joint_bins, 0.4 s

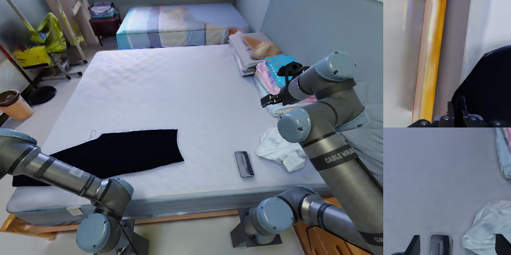R joints -73 -53 -111 -77 82 15, 375 -405 427, 50 1 -86, 1 -100 -1, 87. L joints -18 -139 -61 -84 84 66, 379 979 23, 3 -26 -96, 11 -96 26, 11. Camera -130 -20 914, 64 -4 -76, -8 -100 -2

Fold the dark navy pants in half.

128 128 128 128 128 128 254 126 151 132 101 127 126 1
